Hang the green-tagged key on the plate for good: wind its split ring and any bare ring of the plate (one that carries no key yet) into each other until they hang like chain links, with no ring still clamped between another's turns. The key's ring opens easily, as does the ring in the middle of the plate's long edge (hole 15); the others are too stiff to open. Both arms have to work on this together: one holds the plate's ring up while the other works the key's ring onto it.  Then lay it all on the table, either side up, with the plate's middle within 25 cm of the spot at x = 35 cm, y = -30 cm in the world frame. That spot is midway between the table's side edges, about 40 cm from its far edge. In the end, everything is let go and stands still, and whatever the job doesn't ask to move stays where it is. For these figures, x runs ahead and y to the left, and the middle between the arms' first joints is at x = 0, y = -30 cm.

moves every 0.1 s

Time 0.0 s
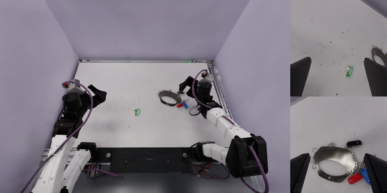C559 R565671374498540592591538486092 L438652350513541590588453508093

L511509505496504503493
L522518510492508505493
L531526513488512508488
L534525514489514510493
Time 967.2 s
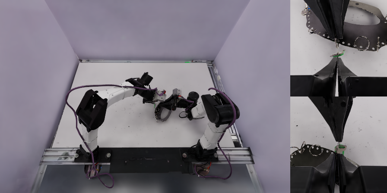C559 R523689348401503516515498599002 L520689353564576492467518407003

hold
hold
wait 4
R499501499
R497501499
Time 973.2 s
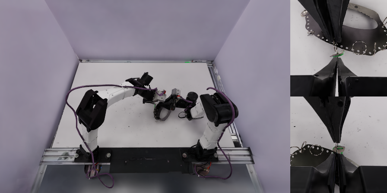C559 R522690349402503517517498598002 L521689352564576492467518407003

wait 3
R499498500
R499498501
R499498501
R499498501
R499498500
R499497499
R499498499
R499498499
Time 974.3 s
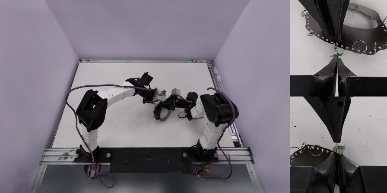C559 R522690349402503517517498599002 L521689352564576492467518407003

R499498500
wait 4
R499499499
R499499499
R499499499
R499499499
R499499499
hold
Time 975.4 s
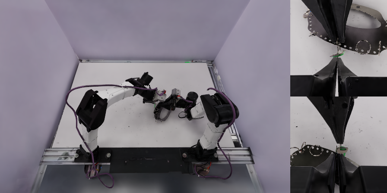C559 R522689348401503514514498599002 L521688353565576493468520407003

hold
R502501505500504500499 L496503495497500503497
R503501507500505500499 L495505494496500503497
R503501506500505500499 L495504494497500503497
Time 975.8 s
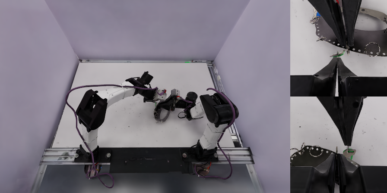C559 R521689347401502513513498599002 L522687354566575494468521408003

R503501505500504500499 L495506493496500503497
R503501504499503499499 L495506494497500503497
R502502502 L496505496498500502497
R501502501 L498504497
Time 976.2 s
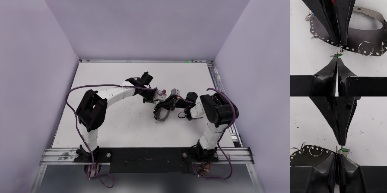C559 R521689348401502515515497599002 L521688353564576493467519407003

R501502500 L499503499
R501502499 L500503499
L500502499
L500502499
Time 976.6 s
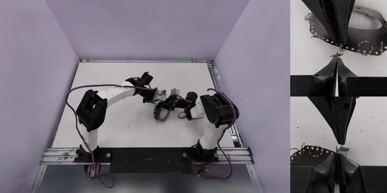C559 R521689348401503515515499599002 L521688353564576493467518407003

L500502499
L500502499
L500502499
L500502499
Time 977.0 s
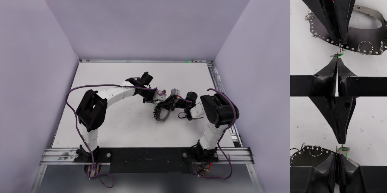C559 R521689348401503515515499599002 L521688353564576493467518407003

L500502499
L500502499
R501499502 L499502500
R503499503
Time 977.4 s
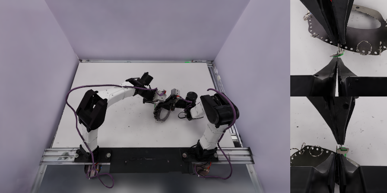C559 R521689348401503516515499599002 L521688352564576492467518407003

R503499503
R502499503
R500499502
R499498501
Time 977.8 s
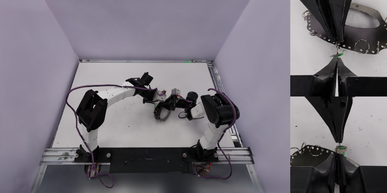C559 R522690348401504517516499599002 L521689352564577492467518407003

R499498501
R499498501
R499498501
R500498502
R500498502
R500498502
hold
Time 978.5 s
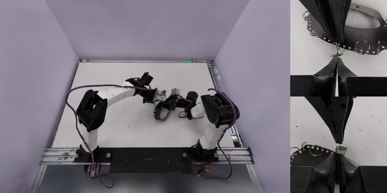C559 R522689348401503516515499599002 L521689353564577492467518407003

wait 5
R500500502
hold
hold
hold
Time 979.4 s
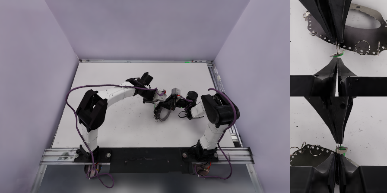C559 R522689348401503515515499599002 L521688353564576493467519407003

hold
R500500502
R501501502
R501502501
R501502501
